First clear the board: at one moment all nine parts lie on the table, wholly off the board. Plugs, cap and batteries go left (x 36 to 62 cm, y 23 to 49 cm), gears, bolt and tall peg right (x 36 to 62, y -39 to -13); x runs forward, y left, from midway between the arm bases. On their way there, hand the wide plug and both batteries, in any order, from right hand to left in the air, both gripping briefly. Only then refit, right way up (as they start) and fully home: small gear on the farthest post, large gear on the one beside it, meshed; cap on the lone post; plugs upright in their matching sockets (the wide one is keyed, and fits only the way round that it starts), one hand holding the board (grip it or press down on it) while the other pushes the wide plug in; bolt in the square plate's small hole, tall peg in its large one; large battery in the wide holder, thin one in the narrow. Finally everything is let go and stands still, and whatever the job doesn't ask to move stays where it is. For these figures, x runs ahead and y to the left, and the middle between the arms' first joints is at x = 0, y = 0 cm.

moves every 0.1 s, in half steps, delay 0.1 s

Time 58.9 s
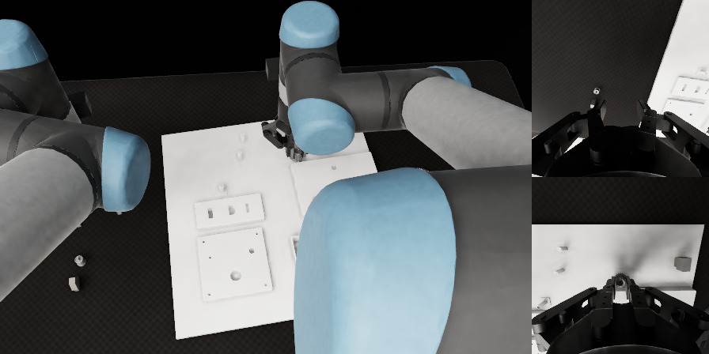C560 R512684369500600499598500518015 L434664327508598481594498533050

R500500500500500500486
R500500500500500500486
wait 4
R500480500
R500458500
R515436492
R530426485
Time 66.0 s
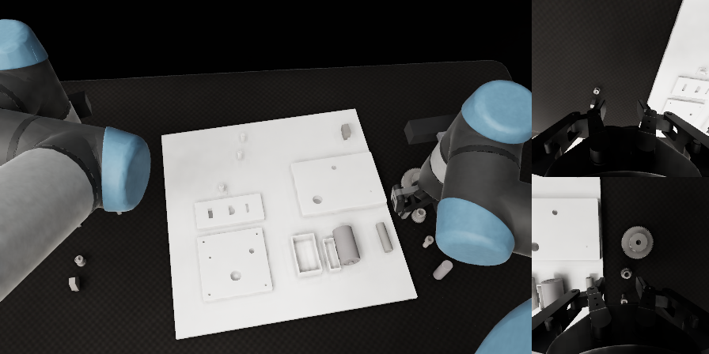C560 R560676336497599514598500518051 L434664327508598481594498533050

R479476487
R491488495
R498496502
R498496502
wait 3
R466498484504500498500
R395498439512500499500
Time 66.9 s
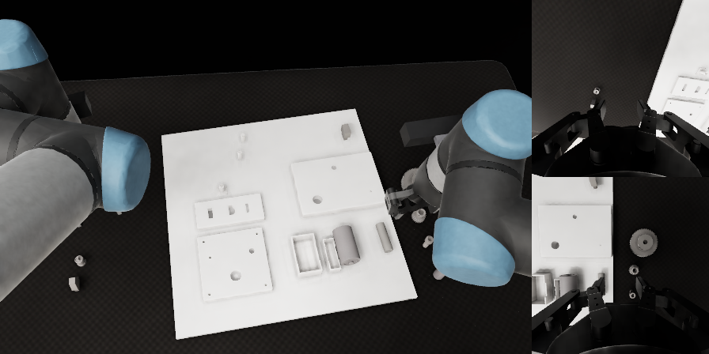C560 R556673334497599516598500518051 L434664327508598481594498533050

R336498392520500502500
R354500390518500504500
R425500437510500503500
R482500482
hold
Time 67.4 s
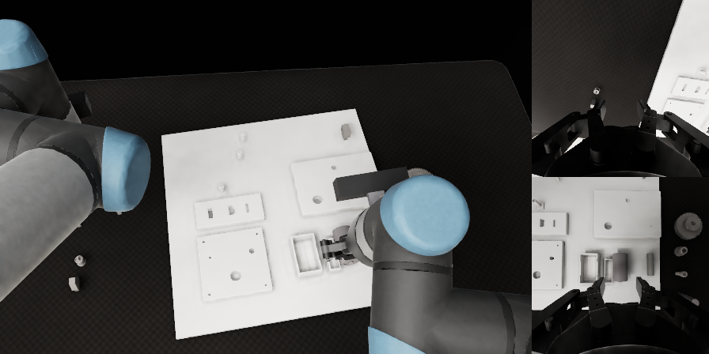C560 R532673317495597525598500519051 L434664327508598481594498533050

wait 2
R499522508
R496560518
R496576520
R497552510
R500518500
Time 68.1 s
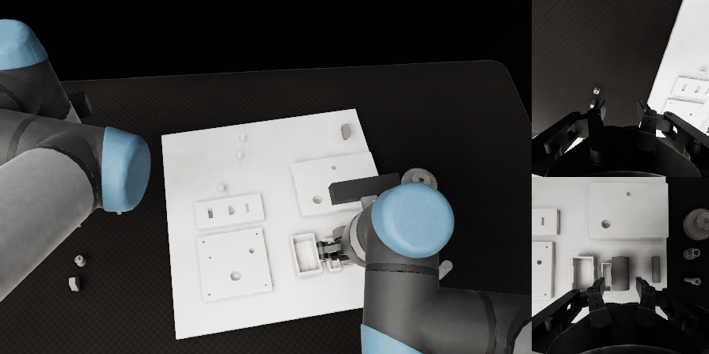C560 R531683320495597526598500518051 L434664327508598481594498533050

R500502496
hold
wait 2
R500502498500502500460
R500502500500502500460
R500502500500502500460
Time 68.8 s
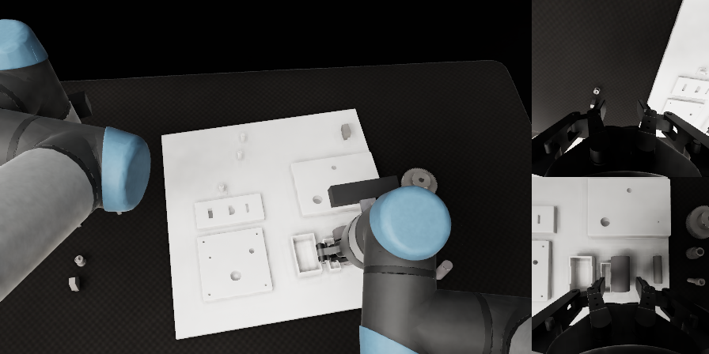C560 R532683320495597526598500518035 L434664327508598481594498533050

R500500500500500500465
R500498498500500500470
R500500500500500500470
R500498500500500500470
hold
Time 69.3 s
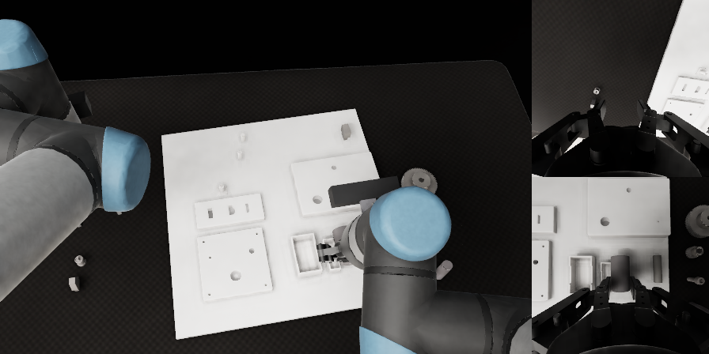C560 R532683319495597525598500518031 L434664327508598481594498533050

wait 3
R498484500
R498468500
R485450506516504502490
R474444513532508502490
R457442519544512503490
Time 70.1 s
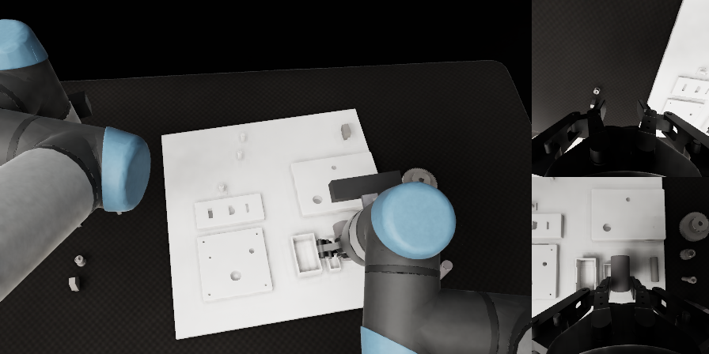C560 R529675320495594534599499515031 L434664327508598481594498533050

R451444520544512503490
R447448520536508504490
R448454518528506503490
R456464515514504502490
R462472512506502501490
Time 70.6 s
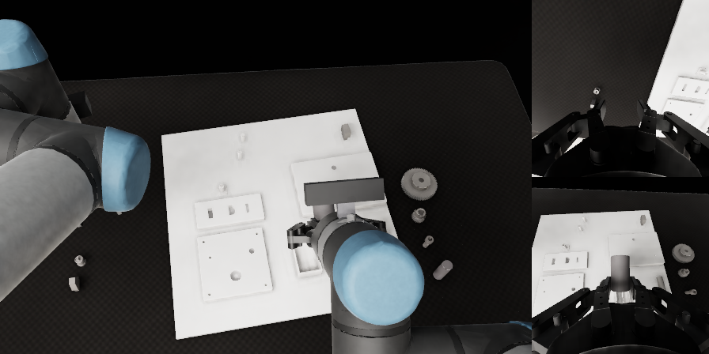C560 R518664325496582558600499508031 L434664327508598481594498533050

R479484508
R490492503
hold
hold
R482496512504502498490
R436488543512504497490
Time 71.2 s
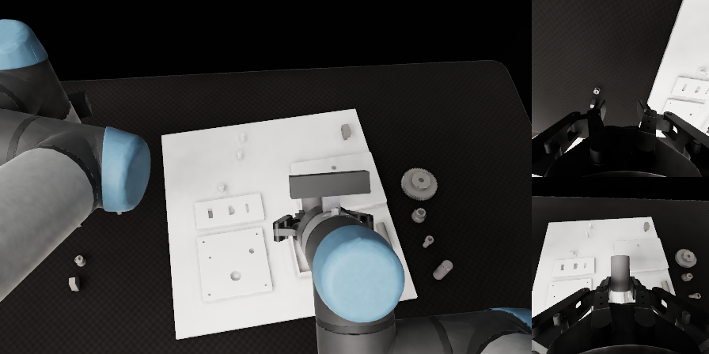C560 R515662326497581558600498508031 L434664327508598481594498533050

R370480573524506499490
R317480579534508502490
R304486555534508506490
R350494526525506507490
R427498507511502505490
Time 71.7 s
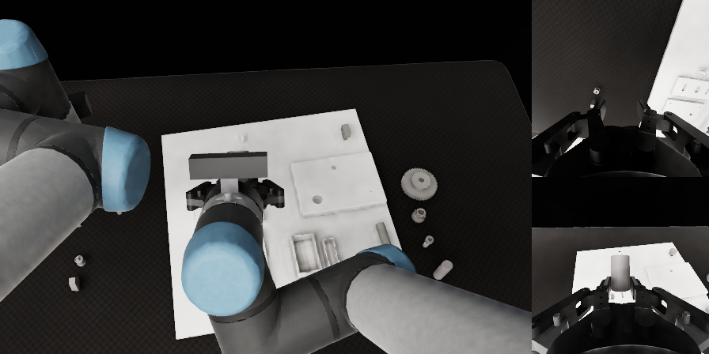C560 R480658340499567574600499502031 L434664327508598481594498533050

R482502500
hold
hold
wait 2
L516492514500504502500
L561470546500514502500
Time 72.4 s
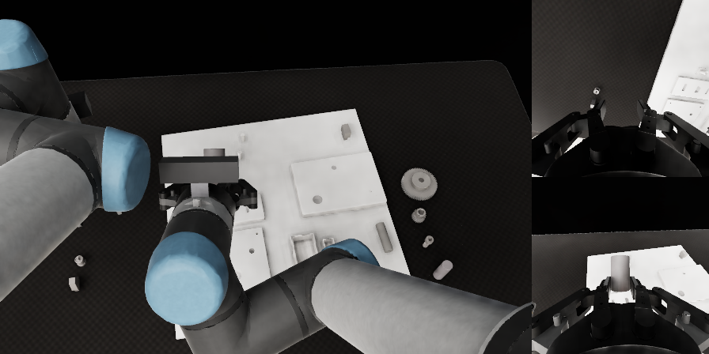C560 R478658340498566575600500502031 L434664328508598481594498533050

L623442583502528502500
L673422599502538502500
L697416590502542502500
L683424566502536502500
L628450538500524500500
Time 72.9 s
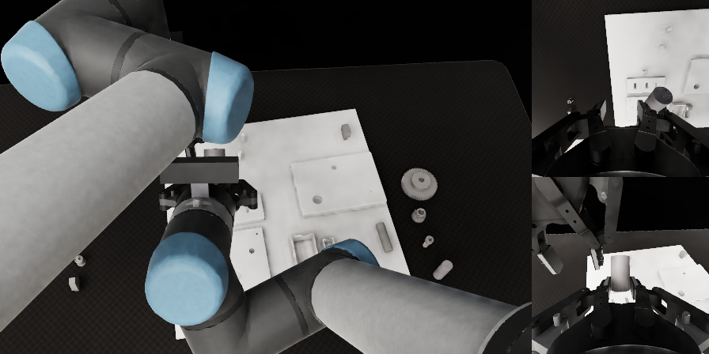C560 R478658340498566575600500502032 L470648346501598481600500507050

L561478515500512500500
L516496504
hold
hold
hold
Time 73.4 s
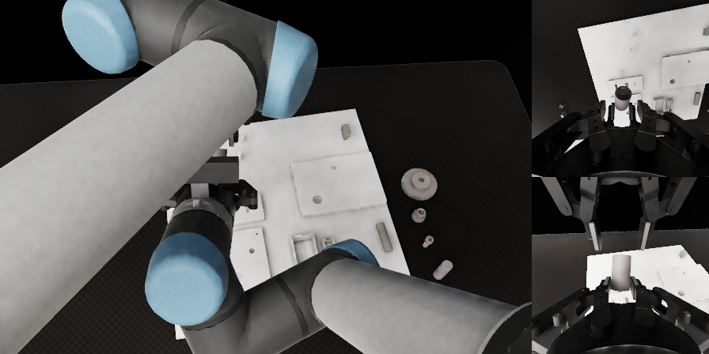C560 R478658340498566575600500502031 L477645348501598481600500502050

L502520498500502502500
L505556493498506504500
L505570491497508506500
L503548492498506504500
L500516496
hold
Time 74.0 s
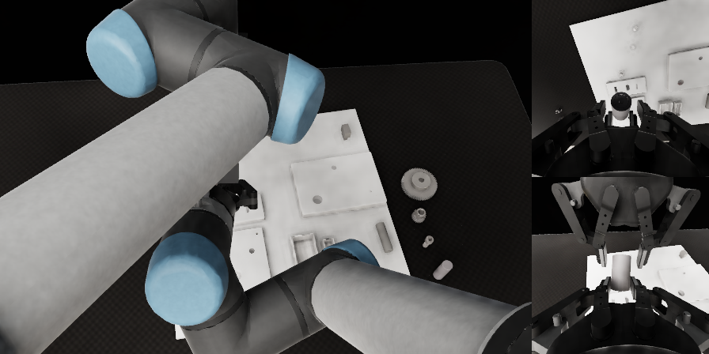C560 R478658340498566575600500502031 L478654347497598480600502498050

hold
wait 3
L500500500500500500460
L500500500500500500460
L500500500500500500460
L500500500500500500466
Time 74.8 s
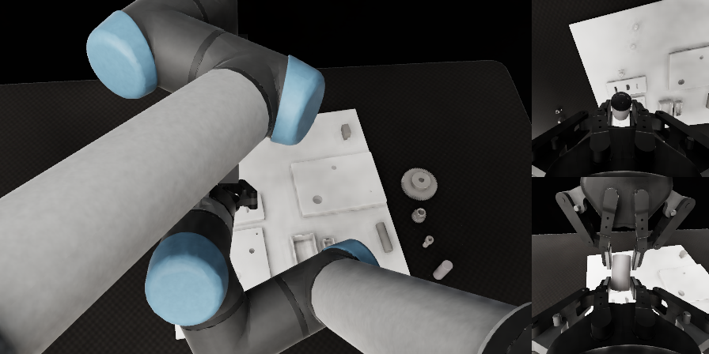C560 R478658340498566575600500502031 L478654347497598480600502498030

L500500500500500500470
L500500500500500500470
L500500500500500500470
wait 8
R500498500500500500518
R500498500500500500518
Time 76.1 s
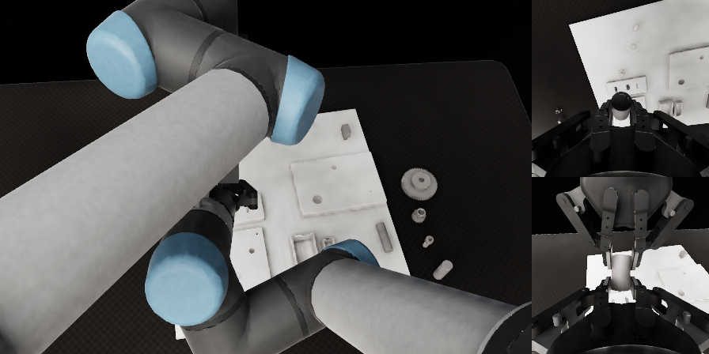C560 R478658340498566575600500502031 L478654347497598480600502498030

R500498500500500500518
R500498500500500500514
hold
hold
hold
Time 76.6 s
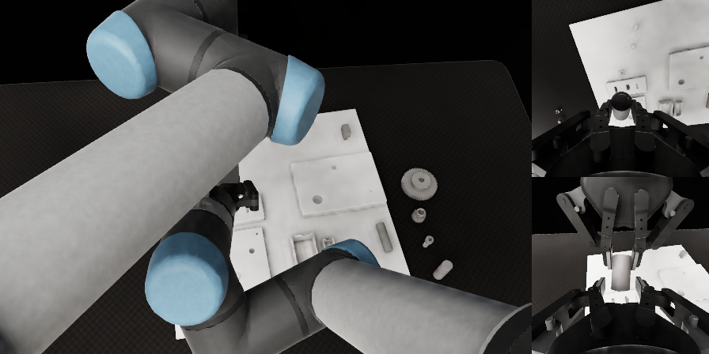C560 R478658340498566575600500502049 L478654347497598480600502498030

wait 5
R501490488
R501480476
R501464458
R500456450
R502458450
R503466460
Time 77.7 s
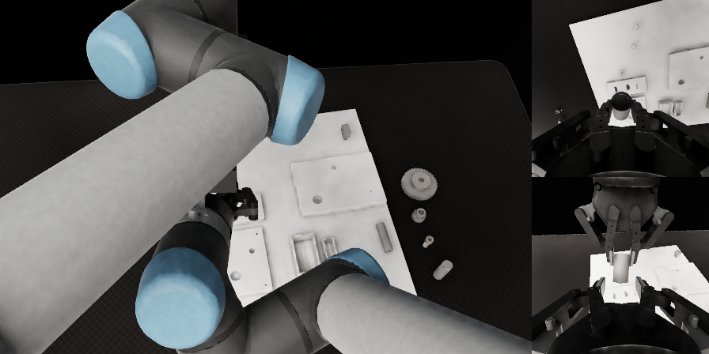C560 R478650331498566575600500502049 L478654347497598480600502498030

R503484478
R501494490
R502504498
R502504498
R502504498
R502504498
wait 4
R511506505498500498500
R542518515491498491500
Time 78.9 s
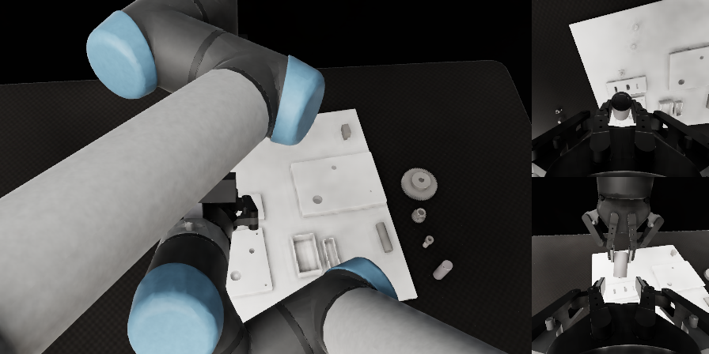C560 R479648328498566575600500502049 L478654347497598480600502498030

R587536527480498483500
R631554532468496478500
R664566528460494479500
R682570512456490483500
R688570492455490491500
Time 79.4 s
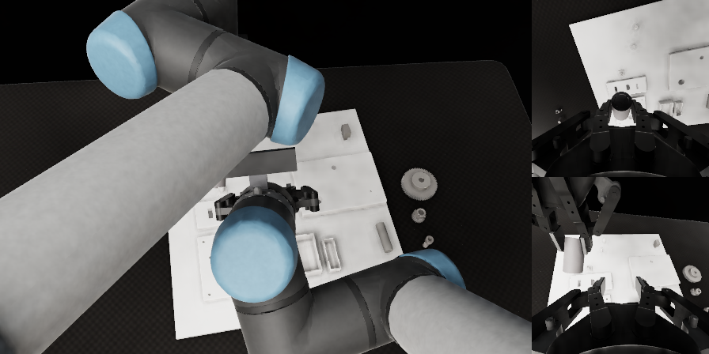C560 R508661334507582557599486508049 L478654347497598480600502498030

R680566473456490499500
R662558459459490505500
R635548450464492512500
R607536450474494515500
R577524459482496514500
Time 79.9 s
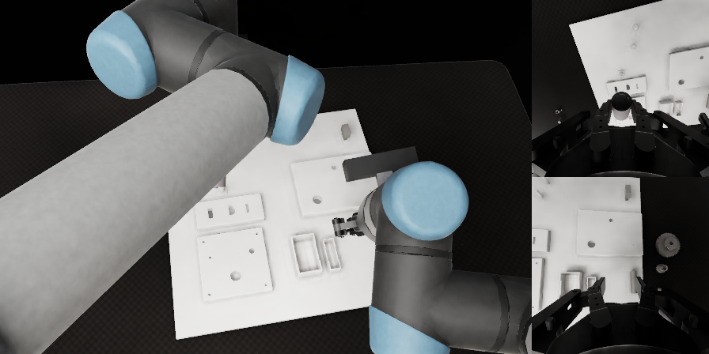C560 R541673326501595531598493518049 L478654347497598480600502498030

R546512473491496509500
R520504488495498505500
R504500497
hold
hold
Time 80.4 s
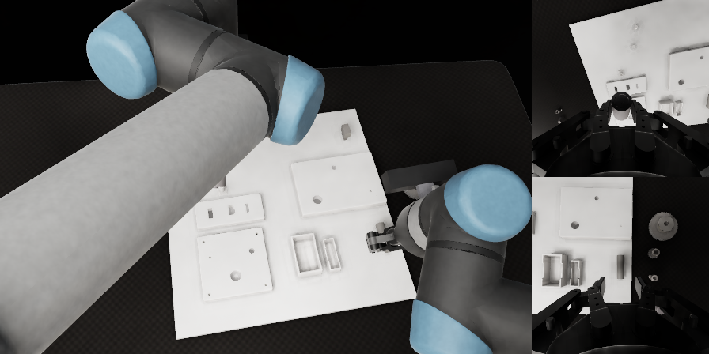C560 R549676321495597525598500520049 L478654347497598480600502498030

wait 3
L473516503494498501490
L403556504473492505490
L313604496449484504490
L249634474432478500490
L239634447427474489490
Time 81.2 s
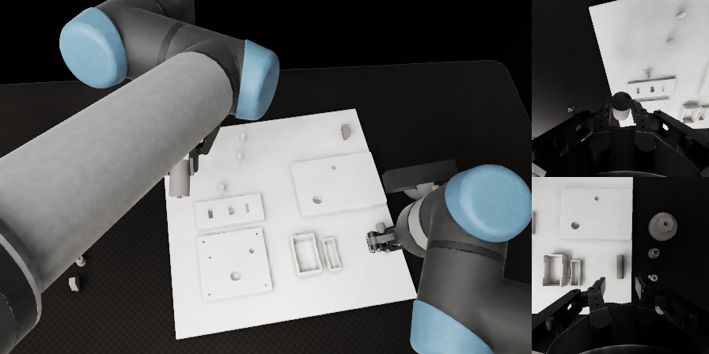C560 R549676321495597525598500520049 L457666346497592460600505503030

L274610433435474484490
L352570444456478485490
L431530470481488492490
L483508492494496497490
hold
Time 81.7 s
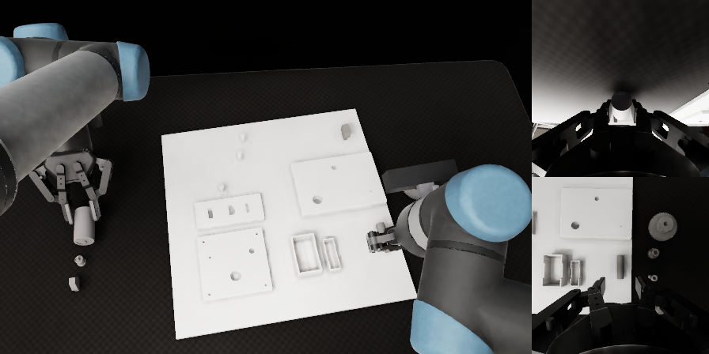C560 R549676321495597525598500520049 L420685336512571431598500517030

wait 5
L500502500
hold
L500504500
hold
hold
L500500500
hold
hold
hold
L500500500500500500514
L500500500500500500514
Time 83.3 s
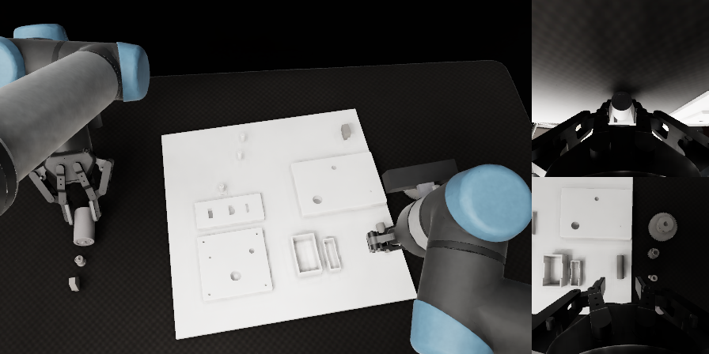C560 R549676321495597525598500520049 L420685336512571430598500518030

L500500500500500500514
L500500500500500500509
hold
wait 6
L499488512
L495476524
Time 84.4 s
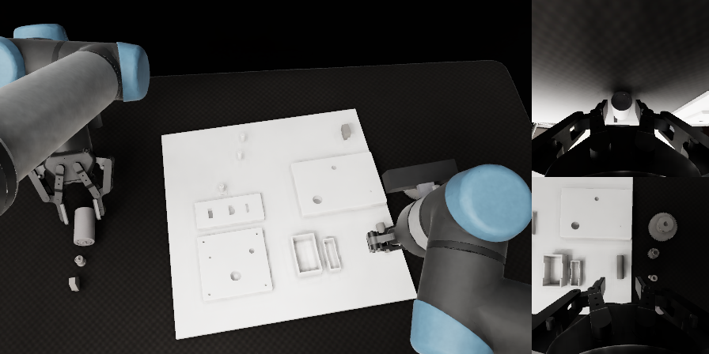C560 R549676321495597525598500520049 L420684336512571430598500518044

L504458537510494503500
L512448538519488506500
L533438528531480510500
L548436518535478510500
L562438505529480510500
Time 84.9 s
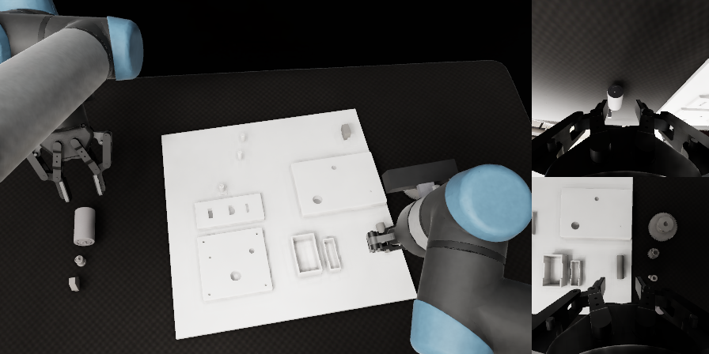C560 R549676321495597525598500520049 L424673343515581444596501528044

L560442503521486507500
L553452498510494503500
L545460497
L527476497
L512486499
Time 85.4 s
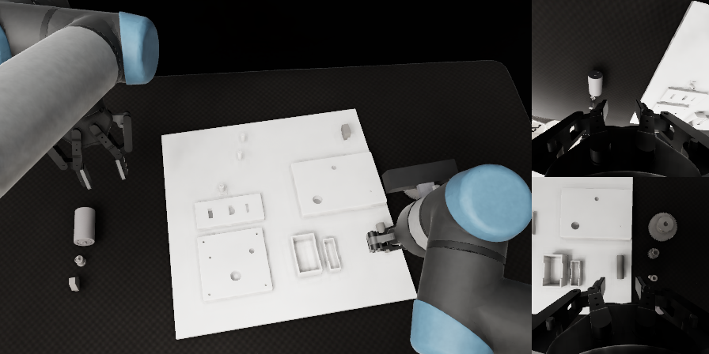C560 R549676321495597525598500520049 L435664343516586452594501534044

L502494500
L502494500
L502494500
L502494500
L500496500
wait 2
